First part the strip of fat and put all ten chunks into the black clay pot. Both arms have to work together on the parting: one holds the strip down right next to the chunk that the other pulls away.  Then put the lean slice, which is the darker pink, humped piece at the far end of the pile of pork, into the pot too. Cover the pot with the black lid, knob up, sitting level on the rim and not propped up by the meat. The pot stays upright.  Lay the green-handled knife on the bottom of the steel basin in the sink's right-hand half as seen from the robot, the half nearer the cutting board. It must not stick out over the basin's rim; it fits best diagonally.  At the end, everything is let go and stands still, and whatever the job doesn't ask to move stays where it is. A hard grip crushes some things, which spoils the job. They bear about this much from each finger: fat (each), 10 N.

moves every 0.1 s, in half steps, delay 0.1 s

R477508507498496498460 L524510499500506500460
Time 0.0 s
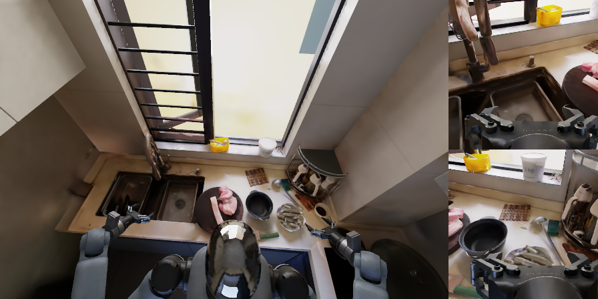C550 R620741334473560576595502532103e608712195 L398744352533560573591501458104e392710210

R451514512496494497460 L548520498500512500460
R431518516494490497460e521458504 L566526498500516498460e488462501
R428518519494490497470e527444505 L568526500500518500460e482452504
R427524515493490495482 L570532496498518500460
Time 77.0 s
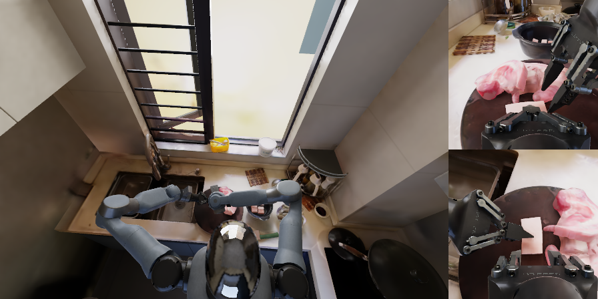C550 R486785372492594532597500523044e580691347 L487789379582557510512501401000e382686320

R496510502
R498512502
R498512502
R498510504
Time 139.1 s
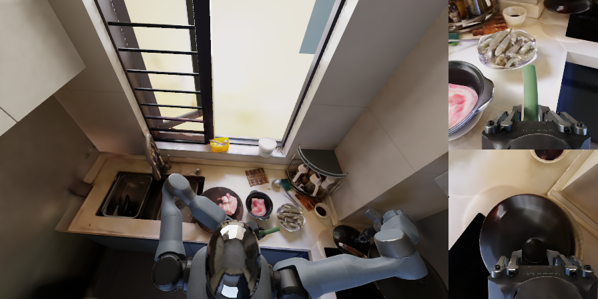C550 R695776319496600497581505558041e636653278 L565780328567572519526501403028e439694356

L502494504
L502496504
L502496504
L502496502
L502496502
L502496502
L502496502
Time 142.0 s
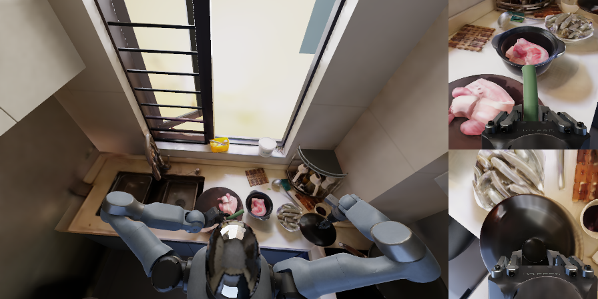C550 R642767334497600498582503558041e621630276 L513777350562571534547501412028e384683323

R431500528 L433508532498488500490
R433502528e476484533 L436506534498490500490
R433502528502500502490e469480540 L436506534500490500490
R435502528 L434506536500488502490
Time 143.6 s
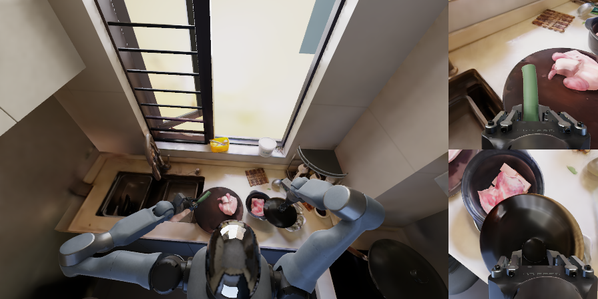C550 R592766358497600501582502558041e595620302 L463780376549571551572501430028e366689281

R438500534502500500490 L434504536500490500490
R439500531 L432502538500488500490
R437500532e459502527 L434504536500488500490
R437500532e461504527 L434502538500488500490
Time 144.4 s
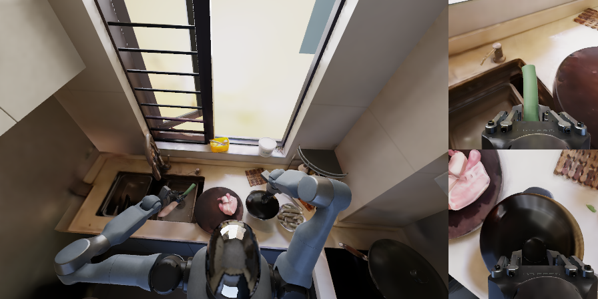C550 R565766371497600503581501558041e578621314 L436782391540571558582501443028e366690276

R481526510 L448532540500490500490
R493530505e518522520 L456548535498490500490
R498520502e525516509 L473560529
R498506500 L483568526
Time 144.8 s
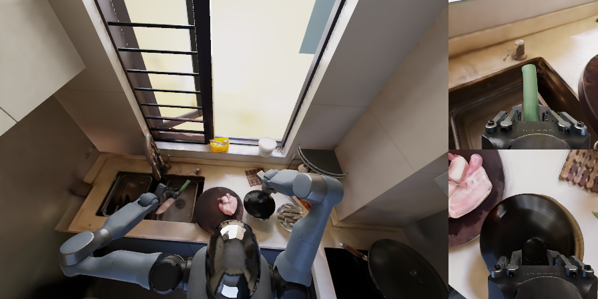C550 R561771373498600503581500559041e576624319 L427788400536571561585501448028e367689283

L494574521
L496576519
L497576512
L495578509
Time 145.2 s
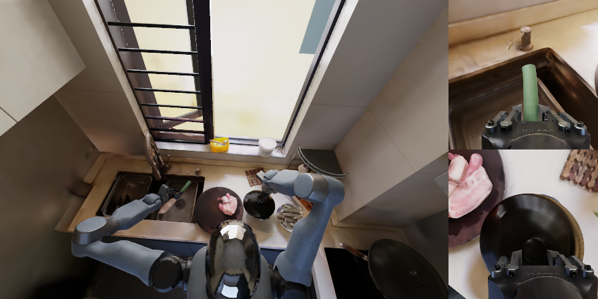C550 R561772373497600502581501559041e578625319 L427801405536570561586501448028e370688297

L493580505
L492580501
L494578499
L494578497
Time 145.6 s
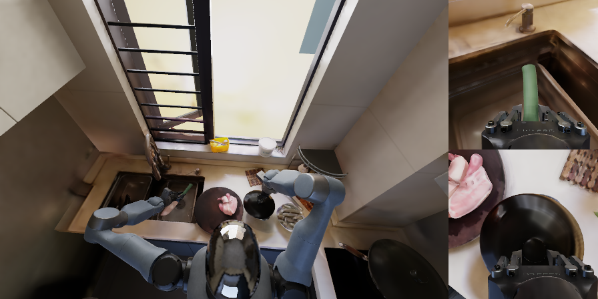C550 R561772373497600502581501559041e578625319 L427816406536571561586501448028e375691309

L494572499
L492562501
L494546503
L496536502e527510537
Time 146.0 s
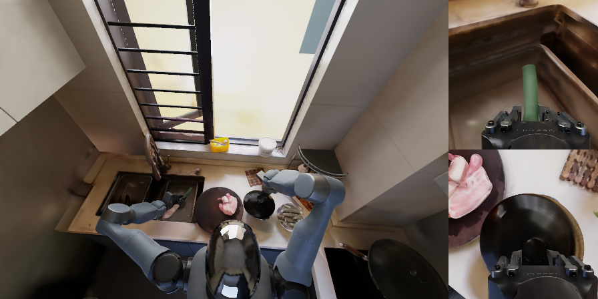C550 R561772373497600503581501559041e578625319 L426829406536571561586501449028e380697317

L498530500e527506537
L498526500
L494518499
L496516497
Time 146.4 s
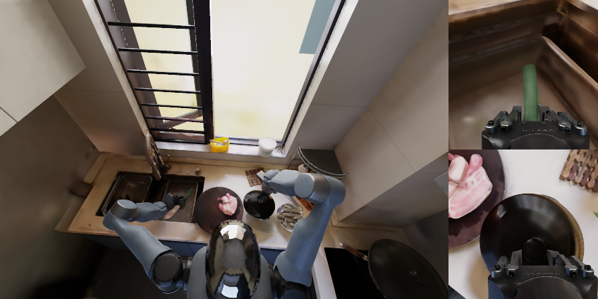C550 R561772373497600503581501559041e578625319 L427834407535571561586501449028e384699322

L498514498e519498524
L500514500e524498529
L498512500
L496510500
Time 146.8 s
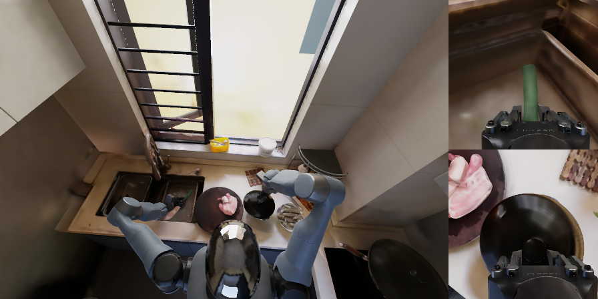C550 R561772373497600503581501559041e578625319 L427837406536571561586501449028e387700326

L498512498
L500512498e518502520
L498508500e516498518
hold
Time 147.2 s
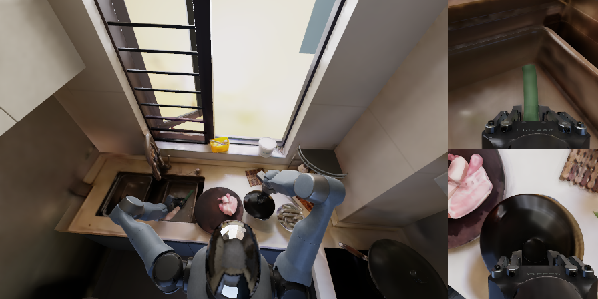C550 R561772373497600503581501559041e578625319 L427838406535571561586501449028e388701328

L496502498
hold
hold
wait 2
R500502500502500500530 L500502498500500500524
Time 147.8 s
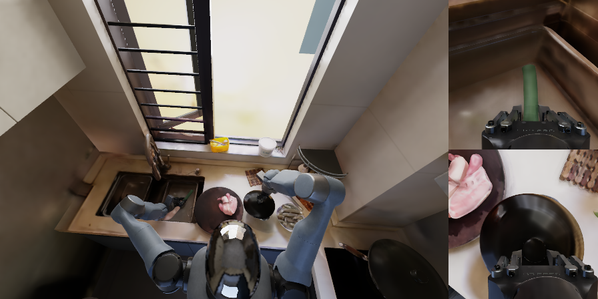C550 R561772373497600503581501559041e578625319 L426839406535571561586501449028e389700329

R500502500502500500530 L500502500500500500524
R498504498500500502525 L500502500500500500520
R500504496498500502508 L500502498500502500507e507498507
R503472496 L497470490e491468495
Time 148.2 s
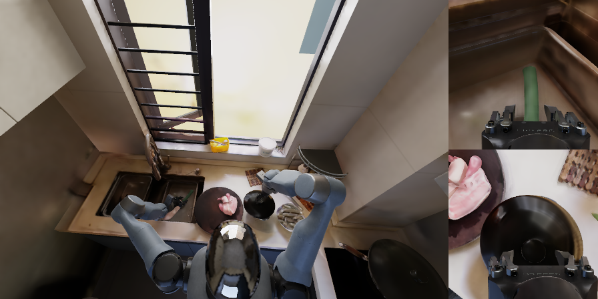C550 R561771374497600504581500559069e579624318 L426839407536571561586501449049e389699328

R509440495502500500500 L492436487
R521444493511502505500 L490422485500504500500
R533466486513502509500 L497428476500508498500
R538478477513502510500 L495430474502510498500
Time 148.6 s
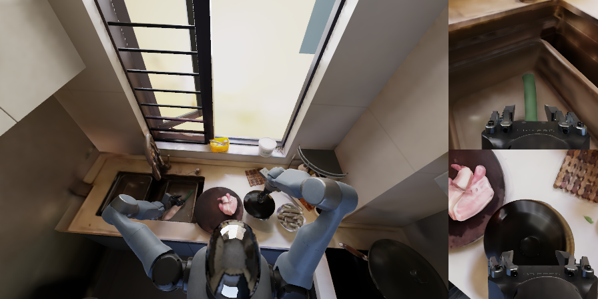C550 R563762373494599508581500559069e582620310 L424827404537571560584502446050e384691324

R522484483509500507500 L496454480500508498500
R520488483507500507500e514486466 L496454480500510498500
R520486485509500509500e512486464 L493444475502514498500
R528486485509502507500 L487442477502514498500e466478436
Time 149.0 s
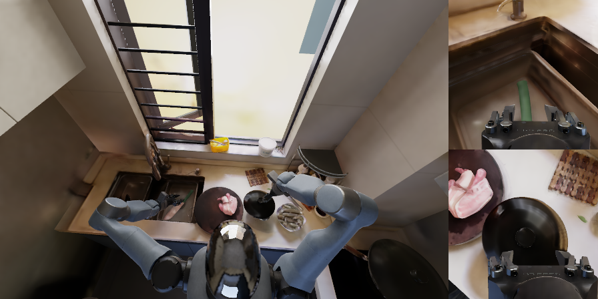C550 R568758371488598516581501559069e589617302 L423816399542570557580501440050e379683316

R520490485509500505500 L492454481502512498500e471486445
R511496491 L497470494502506498500
R505502493 L499478492502506498500
R502504498 L498478486500506498500
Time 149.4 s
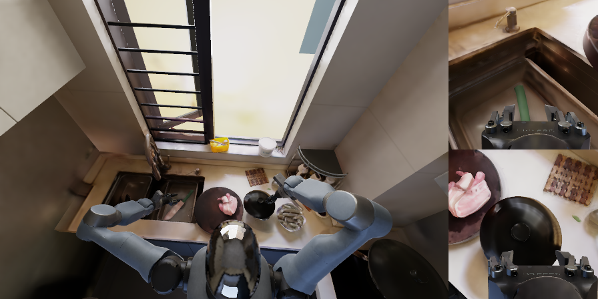C550 R572756369485597520581500559069e592616296 L421808396547569555575501434050e374680307

R502504498 L495478489500504500500
R502502498e486496504 L499480492500506500500
Re486496504 L499484492
L497490494500502500500
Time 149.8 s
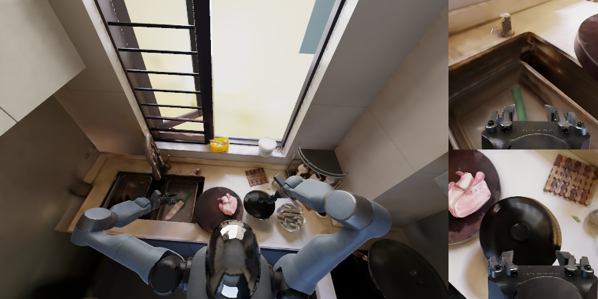C550 R572756369485597521581500559069e592616296 L421804394549569553572501431050e373678303

L499492494
L499492492500504498500
L499490492
L496490497
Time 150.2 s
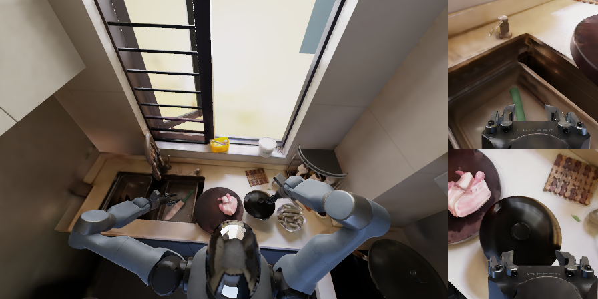C550 R572756369485597520581500559069e591615296 L420802393551569552571501430050e372678300

L500494498
L502498496
L500502496
hold
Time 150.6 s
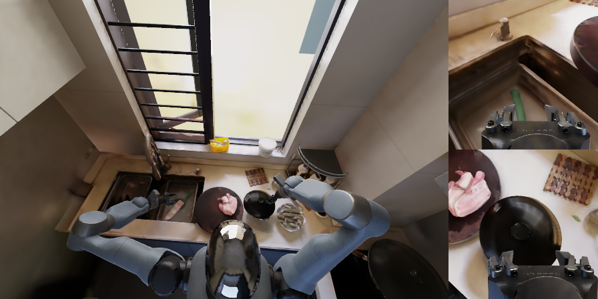C550 R572756369485597520581500559069e591615296 L420801393551569552571501430050e371678299

hold
hold
hold
hold
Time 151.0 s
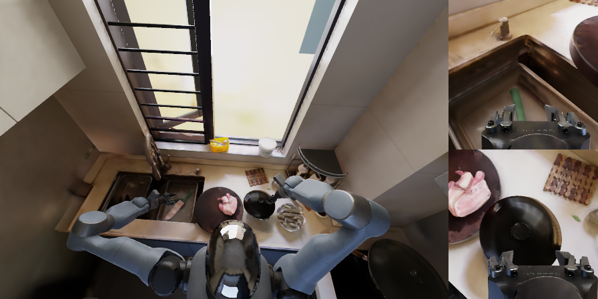C550 R572756369485597520581500559069e591615296 L420801393551569552571501429050e371678299

hold
hold
hold
hold
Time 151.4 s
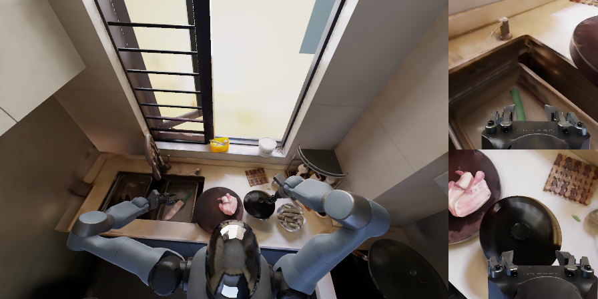C550 R572756369485597520581500559069e591615296 L420801393551569552571501429050e371678299

hold
hold
hold
hold
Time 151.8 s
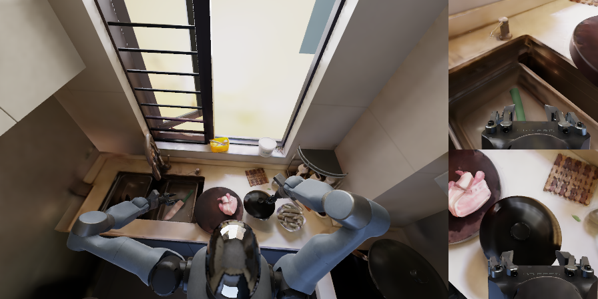C550 R572756369485597520581500559069e591615296 L420801393551569552571501429050e371678299

done
